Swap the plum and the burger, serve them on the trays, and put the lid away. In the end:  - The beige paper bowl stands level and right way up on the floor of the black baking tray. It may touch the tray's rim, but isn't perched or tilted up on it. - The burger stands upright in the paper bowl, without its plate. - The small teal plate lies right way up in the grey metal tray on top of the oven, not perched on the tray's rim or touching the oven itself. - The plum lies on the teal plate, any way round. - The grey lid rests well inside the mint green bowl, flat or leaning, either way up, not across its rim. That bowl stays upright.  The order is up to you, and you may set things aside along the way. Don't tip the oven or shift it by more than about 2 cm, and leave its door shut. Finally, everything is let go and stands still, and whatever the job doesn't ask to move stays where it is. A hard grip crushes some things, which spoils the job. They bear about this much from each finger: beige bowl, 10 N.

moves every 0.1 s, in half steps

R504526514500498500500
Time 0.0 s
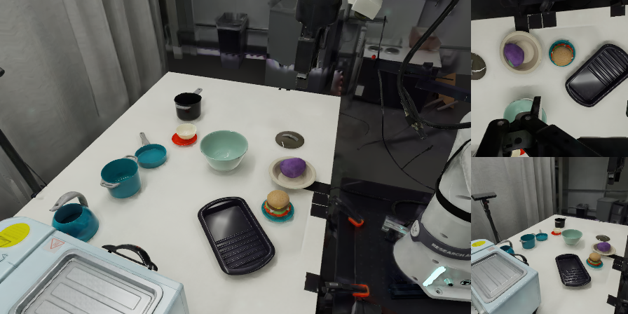C541 R538580399503600506463506407087e645516345

R508552530502496499500
R510572541502494499500
R515586553504490499500
R517590555506490500500
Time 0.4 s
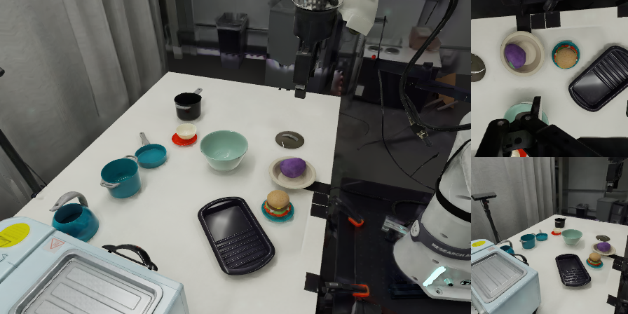C541 R539587403504600505464506407087e644516346

R518586556506490500500
R519586554506490500500
R518586556506488500500
R517584553506488500500
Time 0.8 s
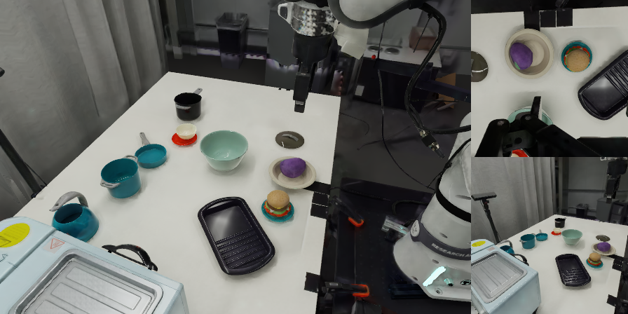C541 R541601411504600507468508405087e642515348

R517586553506488500500
R517588555506488500500
R517584553506490500500
R519586554506490500500
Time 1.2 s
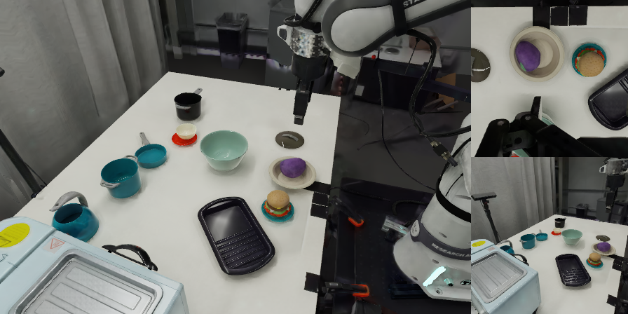C541 R543614417504600509472510404087e638514350

R518586556506490500500
R517584553506488500500
R517586553506488500500
R517588553506488500500
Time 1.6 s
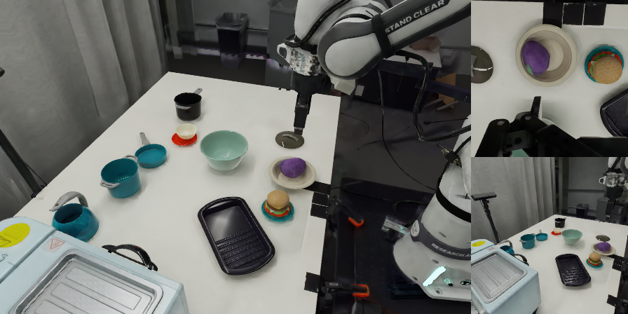C541 R545624423504599511475511404087e633512353

R518586551506488500500
R517586553506488500500
R517588553506488500500
R515584553506490500500
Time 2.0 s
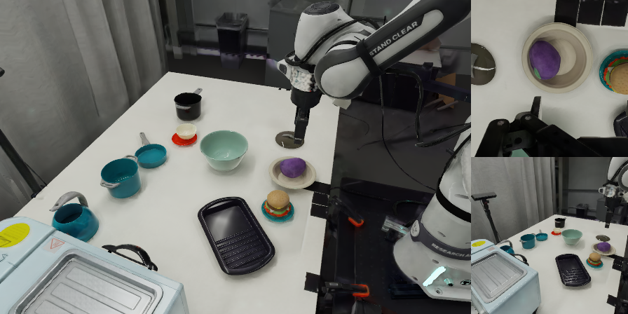C541 R546637430503599513479513403087e625511358

R518588551507490498500
R517590553507488498500
R516588551505488497500
R516590551504488499500
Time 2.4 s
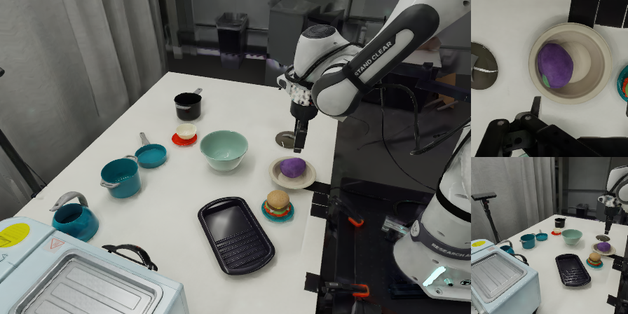C541 R548649436503599515483515403087e614511365

R516588551504488499500
R514582550504490499500
R509562540504492499500
R504552535504494499500
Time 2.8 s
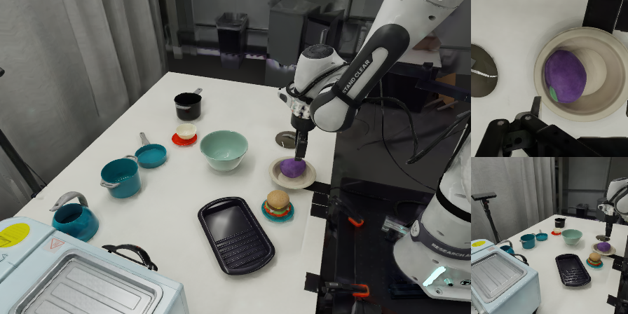C541 R551662441503599517487517402087e601514372

R501544530504494501500
R502540528504494501500
R503536526
R503530524
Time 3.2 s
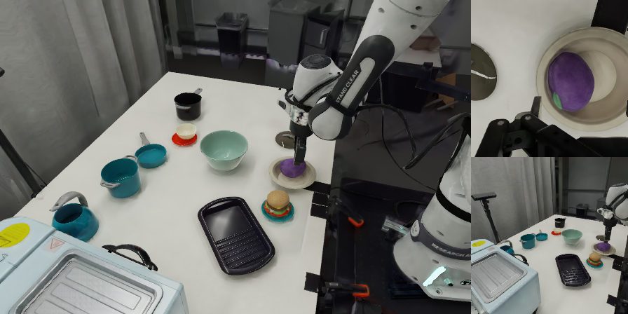C541 R551668444503598518489518402087e595517376

R502524521
R500520519
R499518516
R499518516
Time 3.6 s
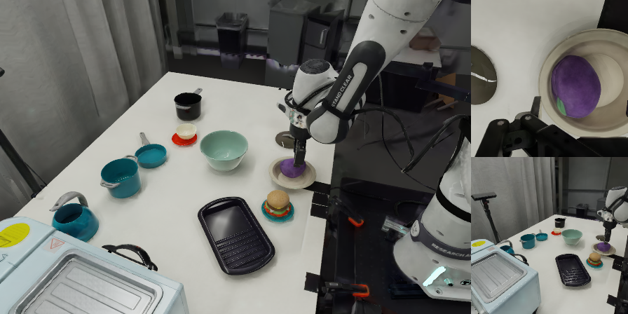C541 R552672445503598518489519402087e591519379

R498516514501496502500
R498512512
R497506510
R498502508
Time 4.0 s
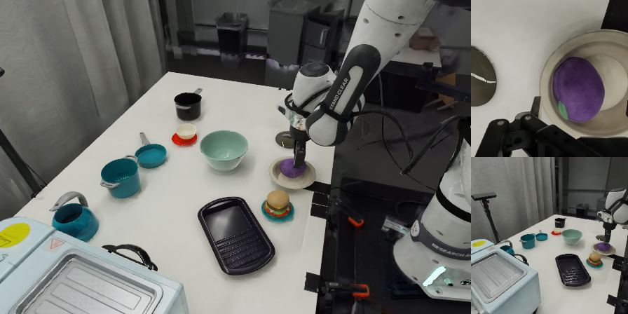C541 R552674446503598519490519402087e589520380

R496500507
R496498505
R496498505
R498498506
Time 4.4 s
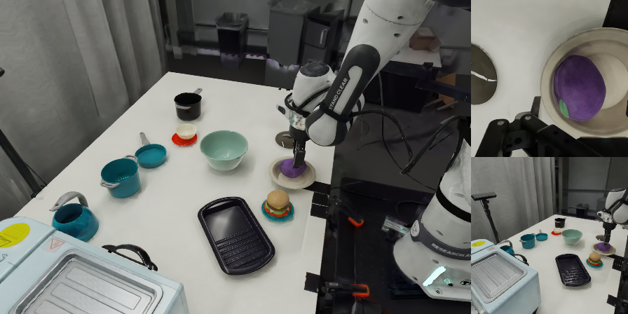C541 R551673447502598519491519402087e589520380

hold
hold
hold
hold
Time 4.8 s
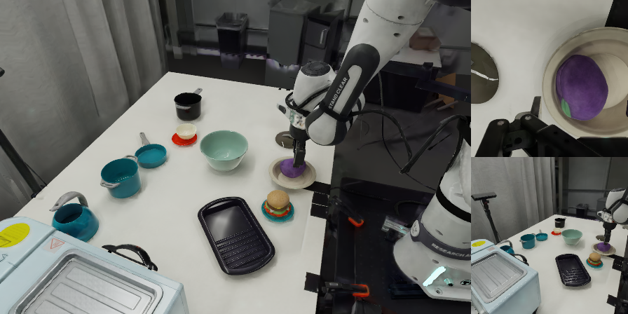C541 R551673447502598519491519402087e589520381

hold
R498520499
R498534501
R499546502
R499548504
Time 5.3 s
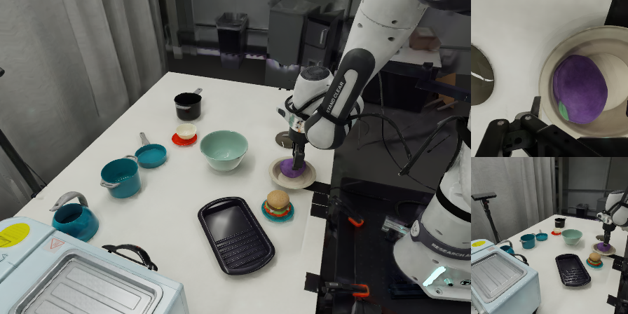C541 R551677447501598519491519402087e587522382

R498538506
R498530506
R498524506
R499520504
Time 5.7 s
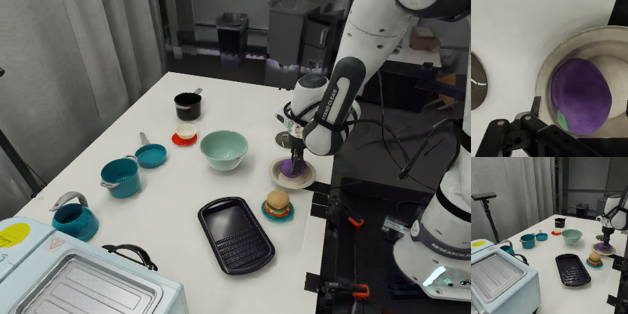C541 R551681447502598519491519402087e583525385

R499520504
R499516502
R499516502
R499516502
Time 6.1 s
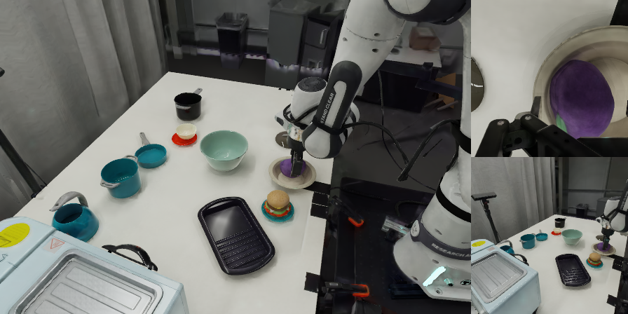C541 R551684447502598519491519402087e581526386

R499512502
R499508502
hold
hold
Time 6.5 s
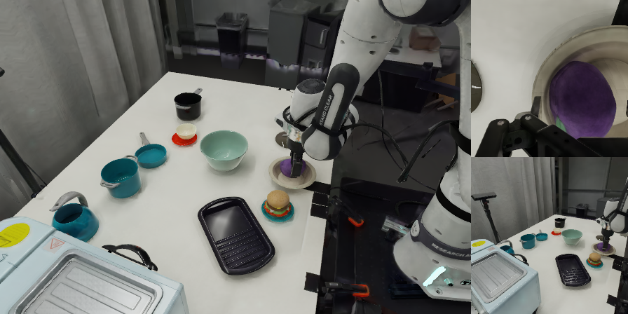C541 R551685447502598519491519402087e580527387

hold
hold
R501498498500502500460
R501498498500500500460
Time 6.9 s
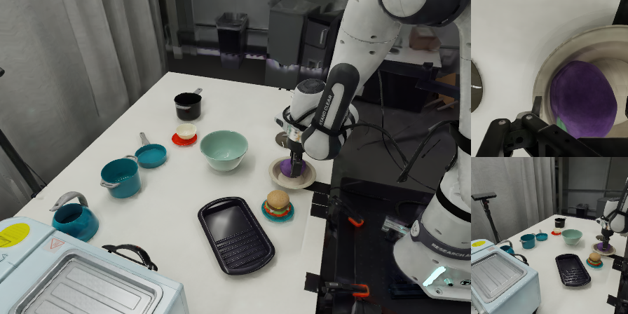C541 R551685448502598519491519402081e580527387

R501498498500500500460
R501500498500500500460
R501500498500500500460
R501500498500500500460
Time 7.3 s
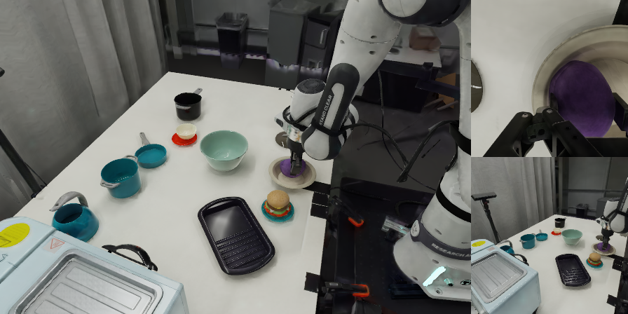C541 R551685448502598519491519402056e580527387

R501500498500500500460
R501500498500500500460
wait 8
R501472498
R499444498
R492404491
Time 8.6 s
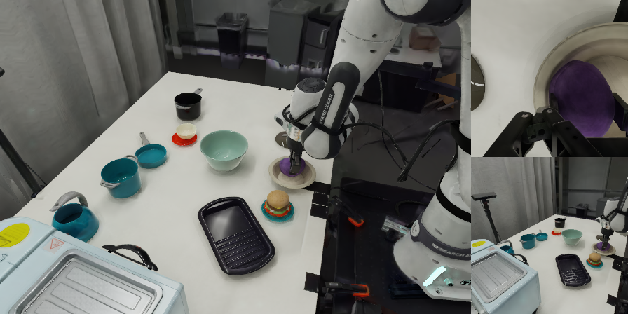C541 R550683448501598520491520402056e582526386

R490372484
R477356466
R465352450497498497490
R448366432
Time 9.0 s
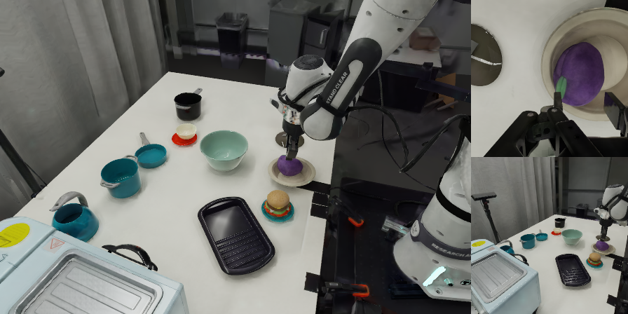C541 R544666446501598520492520402046e592518377

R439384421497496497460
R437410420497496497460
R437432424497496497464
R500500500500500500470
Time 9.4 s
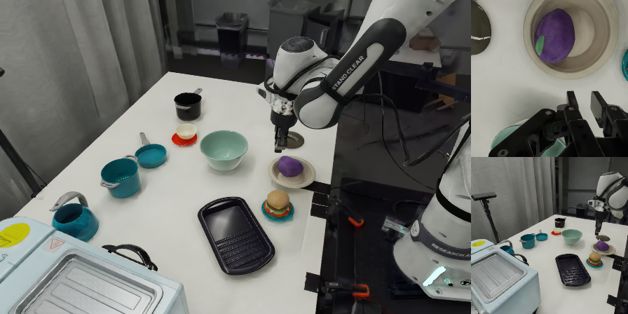C541 R533654435499598519494519402017e601514369

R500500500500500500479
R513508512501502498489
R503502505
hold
